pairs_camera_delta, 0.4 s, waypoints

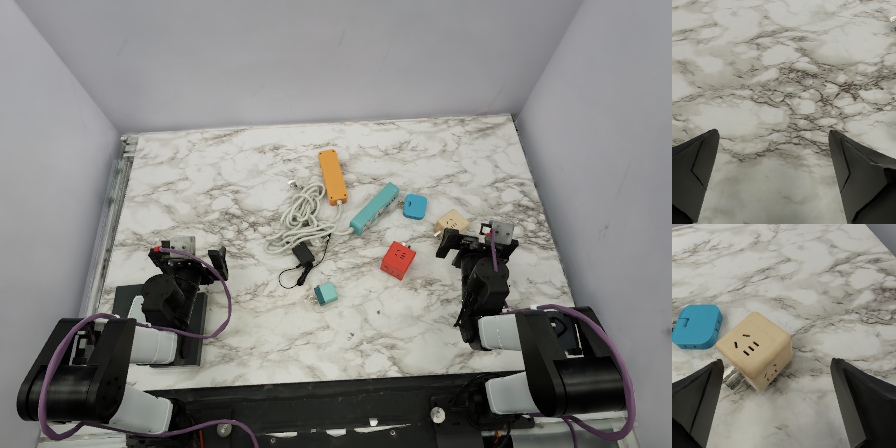R 303 25 888, 17 -79 58, 98 18 -5, 89. L -308 58 897, 3 -80 60, 100 2 -3, 89. Camera 889, -1 -45 -89

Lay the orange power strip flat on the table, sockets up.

R: position x=-16 y=-14 z=-12 rotation rx=-2.3 ry=-0.4 rz=-1.2 grip=-13 | L: position x=+16 y=-26 z=-18 rotation rx=-0.7 ry=+7.9 rz=-2.9 grip=-14
